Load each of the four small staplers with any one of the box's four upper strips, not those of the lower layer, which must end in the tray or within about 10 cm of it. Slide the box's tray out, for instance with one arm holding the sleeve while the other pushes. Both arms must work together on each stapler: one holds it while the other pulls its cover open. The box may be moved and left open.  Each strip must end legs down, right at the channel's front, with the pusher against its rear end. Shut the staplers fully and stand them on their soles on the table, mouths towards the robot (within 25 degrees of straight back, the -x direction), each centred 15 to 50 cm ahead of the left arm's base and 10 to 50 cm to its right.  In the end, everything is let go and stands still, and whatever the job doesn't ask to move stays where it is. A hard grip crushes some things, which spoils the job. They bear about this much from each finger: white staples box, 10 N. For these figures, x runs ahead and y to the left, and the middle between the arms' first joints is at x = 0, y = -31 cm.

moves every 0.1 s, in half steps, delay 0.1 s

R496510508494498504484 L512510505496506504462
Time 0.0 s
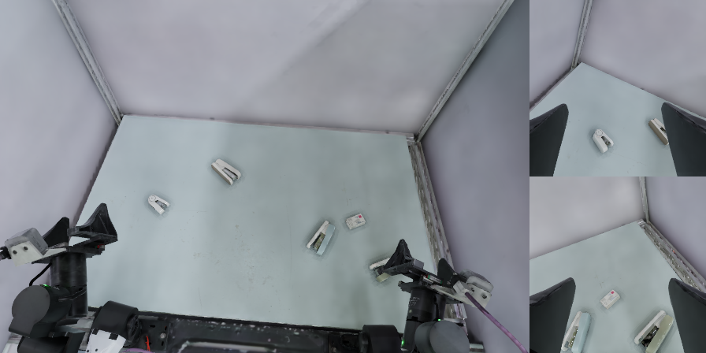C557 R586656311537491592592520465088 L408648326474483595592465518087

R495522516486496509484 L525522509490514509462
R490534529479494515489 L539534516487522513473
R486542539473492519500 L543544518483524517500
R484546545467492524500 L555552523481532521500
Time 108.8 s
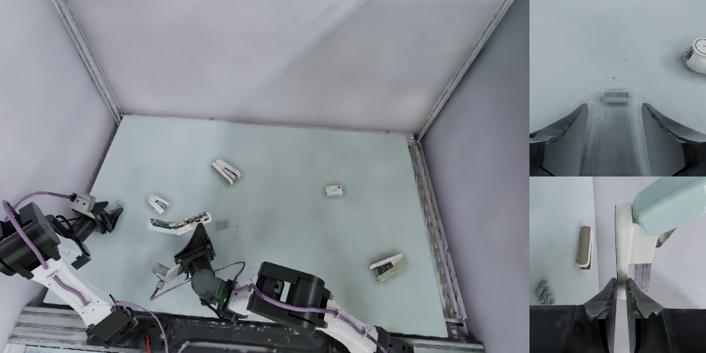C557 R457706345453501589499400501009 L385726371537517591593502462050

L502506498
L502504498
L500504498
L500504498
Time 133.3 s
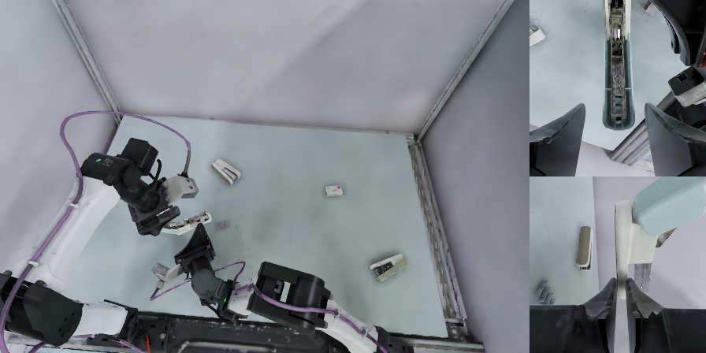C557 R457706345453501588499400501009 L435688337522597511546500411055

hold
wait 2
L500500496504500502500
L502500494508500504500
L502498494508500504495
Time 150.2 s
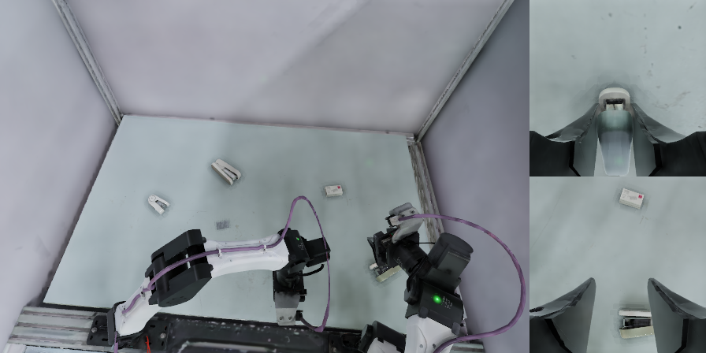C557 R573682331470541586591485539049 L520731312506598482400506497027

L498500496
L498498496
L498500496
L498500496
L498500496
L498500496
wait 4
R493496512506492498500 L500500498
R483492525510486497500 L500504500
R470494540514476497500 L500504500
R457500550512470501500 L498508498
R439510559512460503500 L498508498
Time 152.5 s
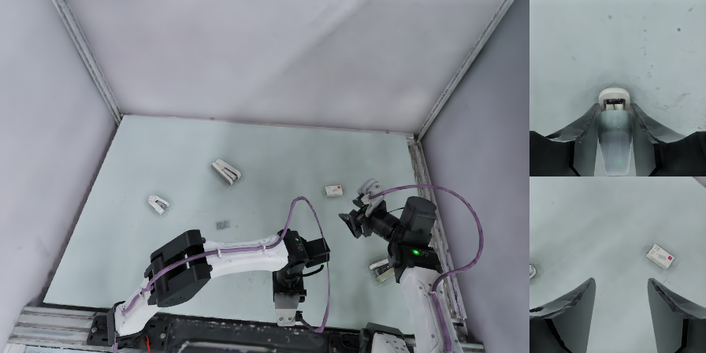C557 R556687352439534572571482569049 L520731311506598482400506497027

R407528521505458510500 L498506498
R405524519505458512500 L498506500
R405522519505458512500 L498506498
R401518519503456512500 L500506498
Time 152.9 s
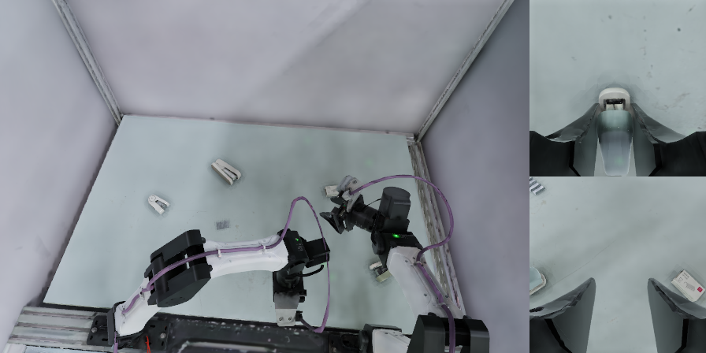C557 R543695356426533559558486580049 L520731311506598482400506497027

R401516517503458512500 L498506498
R401518513503458512500 L498506500
R400522507501458512500 L498506500
R400526505499458512500 L498506500
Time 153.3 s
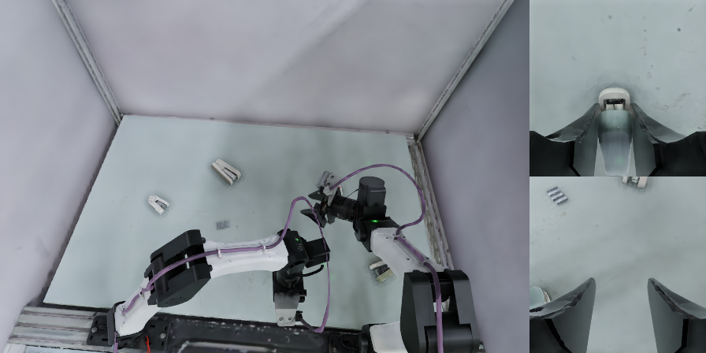C557 R530700361416531544543488590049 L520731311506598482400506497027

R402524503499460512500 L498506498
R400526499497460512500 L498506500
R401526493495460510500 L498506500
R403528493495460510500 L498506500
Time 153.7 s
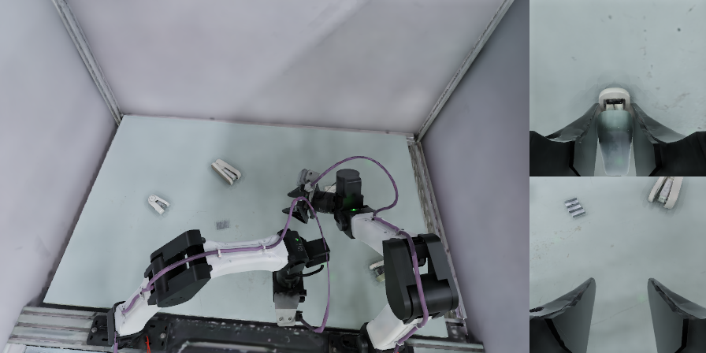C557 R516705364409528529528491596049 L520731311506598482400506497027

R403528487493462510500 L500506500
R403530481493462510500 L500506498
R405532477493462510500 L498506500
R402530471492462508500 L498506500
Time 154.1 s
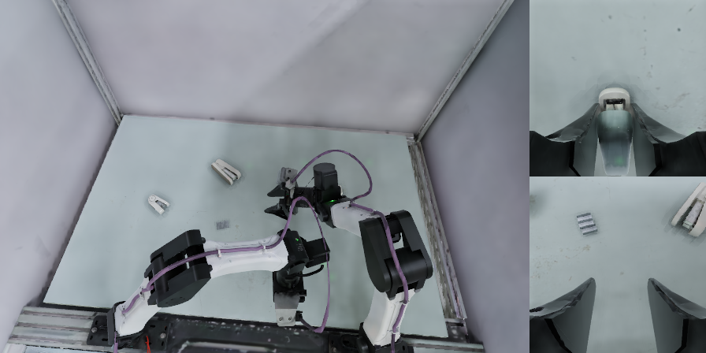C557 R502711366404526514513493599049 L520731311506598482400506497027

R404530467492462508500 L498506500
R408530463492464508500 L498506498
R416532462492466508500 L498506500
R432534464492470506500 L498506500
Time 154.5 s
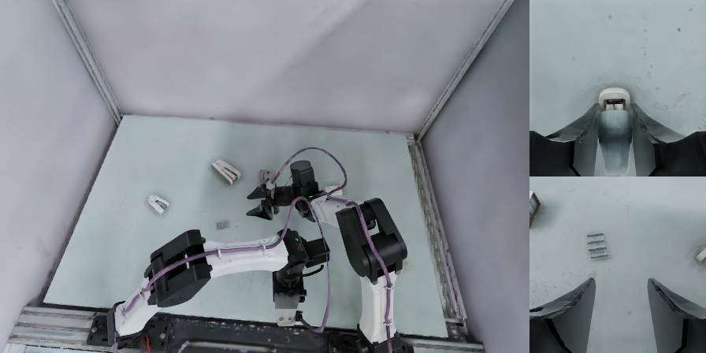C557 R488715365403523499498494600049 L520731311506598482400506497027

R444530467492474506500 L498506500
R456524468492478504500 L498506500
R466518470494482504500 L498506500
R476518471494486504500 L498506498
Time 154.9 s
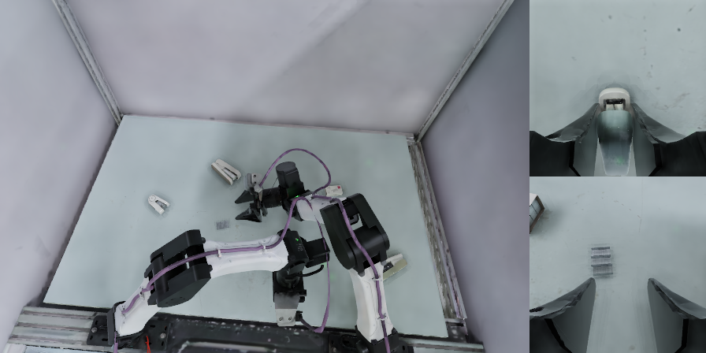C557 R480720364403522491490495599049 L520731311506598482400506497027

R484522471494488502500 L498506498
R489524473492488502500 L498506498
R491526472492490502500 L498506500
R489524475492490502500 L498506500
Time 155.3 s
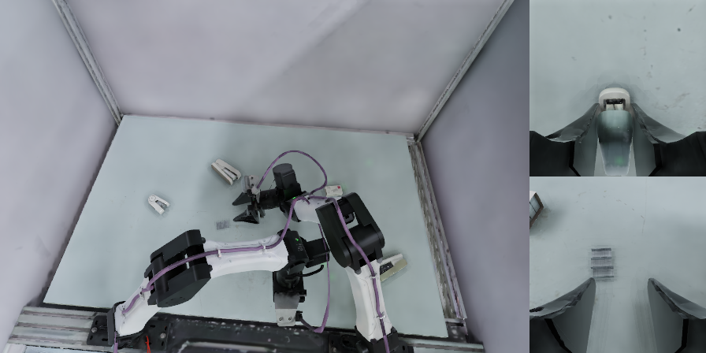C557 R479723364403521489488495599049 L520731311506598482400506497027

R489522473492490502500 L498506500
R491522472492490502500 L498506500
R491516472492490500500 L498506500
R491510472492490500500 L500506500
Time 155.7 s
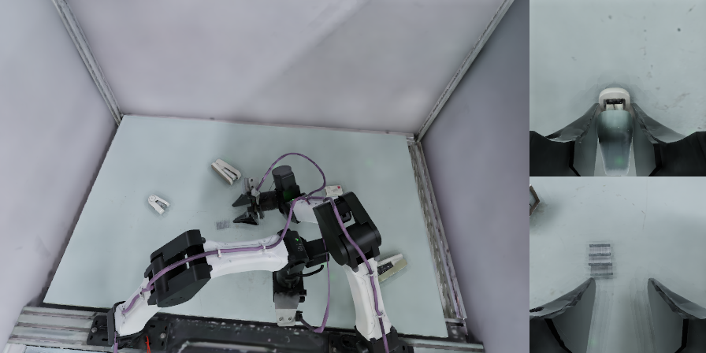C557 R478725364403521489488494599049 L520731311506598482400506497027

R493506472492490500500 L498506500
R492506470492490500500 L498506500
R492508470490490501500 L500506500
R493508472490490501500 L498506500
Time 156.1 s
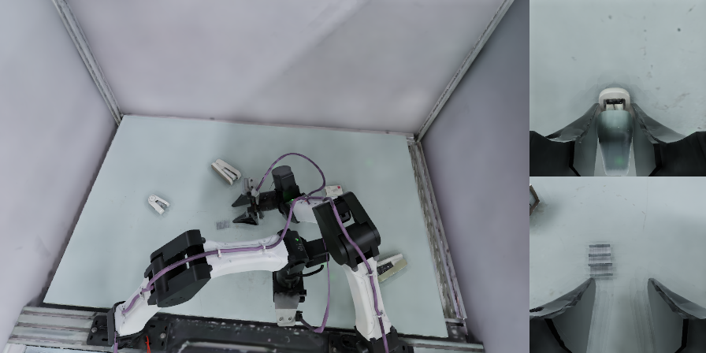C557 R478725364403521488487494599049 L520731311506598482400506497027

R497508478492494500500 L498506498
R501508488494496498500 L500506500
R504506496 L498506500
R504504498 L498506500
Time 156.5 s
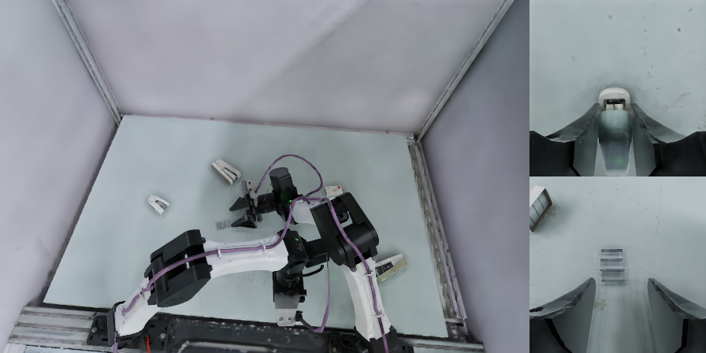C557 R477726360403520484483497599049 L520731311506598482400506497027

L498506498
L498506500
R500500504 L500506500
R502500504 L498506500
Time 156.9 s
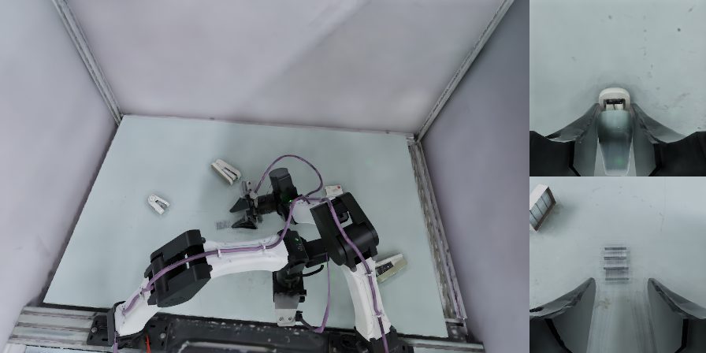C557 R477726360404520483483499598049 L520731311506598482400506497027

L498506500
L498506500
L500504500
L500502500
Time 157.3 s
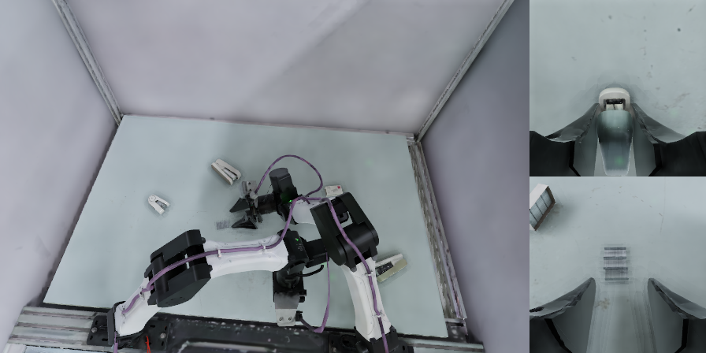C557 R477726360404520483483498598049 L520731311506598482400506497027

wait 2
L500502500498500502519
L500502500498500502519
L498502500498500502517
L498500508
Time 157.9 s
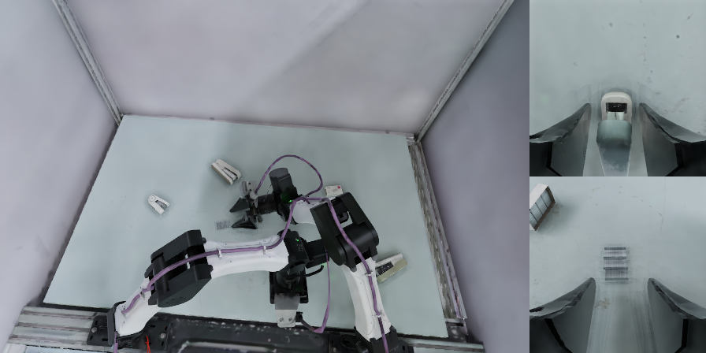C557 R477726360404520483483498598049 L520732310506598479400505497044

L503494516506500500500
L505490518508500498500
L505490518508500498500
L503484512506500500500
L498476506506502502500
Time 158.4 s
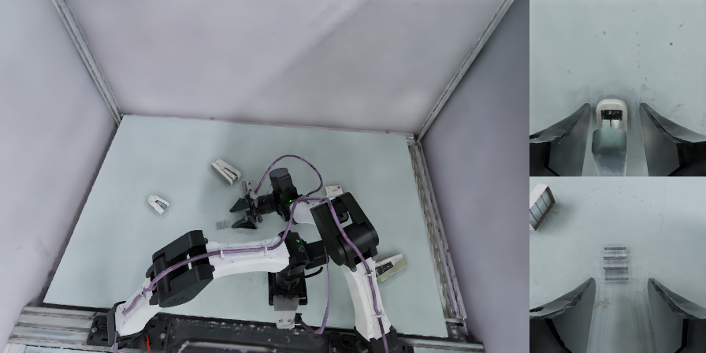C557 R477726360404520483483498598049 L519733309504597478400504497045

L498464492504504500500
L499454482504506500500
L501442474506508496500
L505442478506508494500
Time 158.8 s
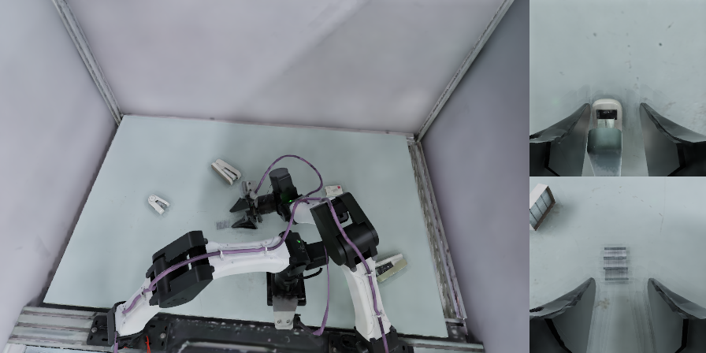C557 R477726360404520483483498598049 L518732308501597478400500498045

L507446490506506492500
L508452502505502490500
L508460508505500490500
L510462507505500490500
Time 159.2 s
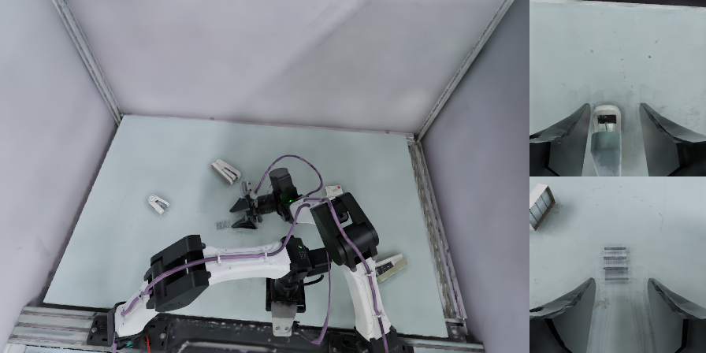C557 R477726360404520483483498598049 L517730304499597478400499501045

L510462507505500490500
L510464507505500490500
L508476506504500494500
L504490504
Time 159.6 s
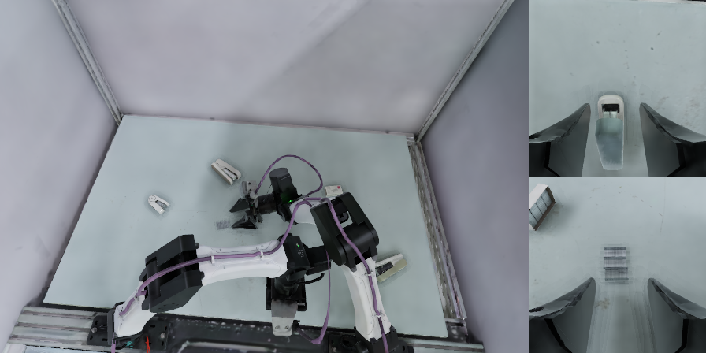C557 R477726360404520483483498598049 L518725305503598479400503501045

hold
L500508500
L500508500
L500508500
L500508500
L500508500
L500508500
L500508500
L498508498
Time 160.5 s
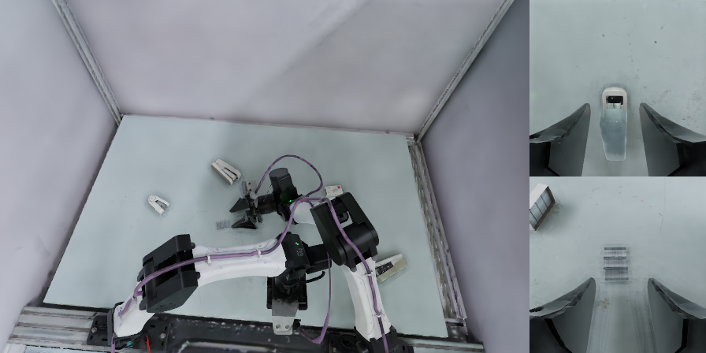C557 R477726360404520483483498598049 L519724306504598480400505501045

L498510498
L498508498
L498508500
hold
hold
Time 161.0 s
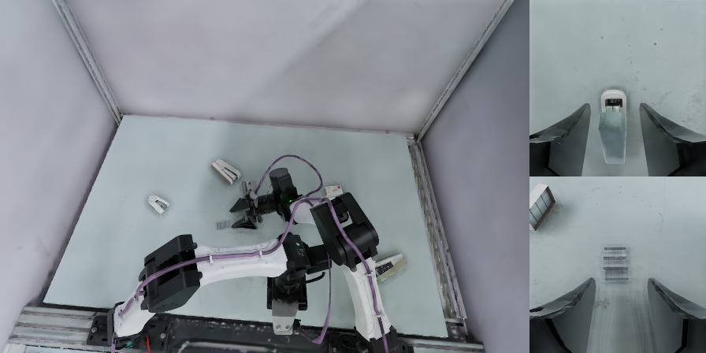C557 R477726360404520483483498598049 L519725305503598480400504501045

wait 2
R490500495 L496498494500502498500
R490500495 L496498494
R492500496 L496498494
R494502494 L494498496
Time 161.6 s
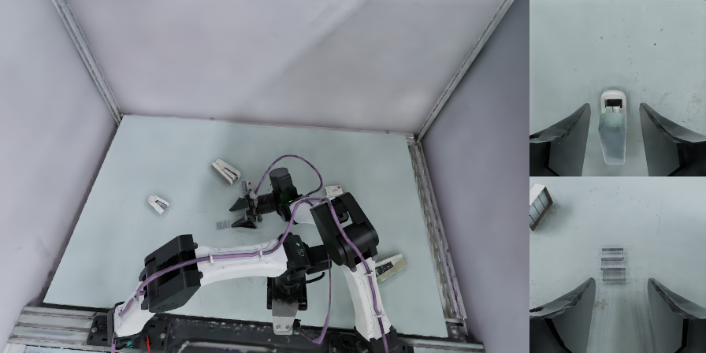C557 R477726361403520484483496598049 L519725305503598480400504501045

R496504492 L494498496
R496504492 L496498498
R496504492 L502492500
R498504492 L506488502502500494500
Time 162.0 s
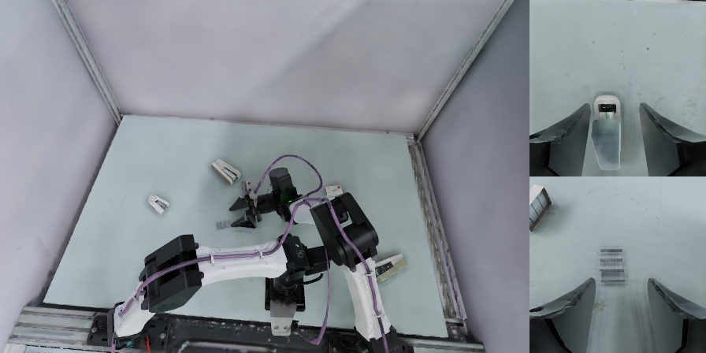C557 R476726361403520484483496598049 L517727305501598479400502501045

R498504494 L506486500
R500504496 L504488500
R502504498 L502494500
R502504498
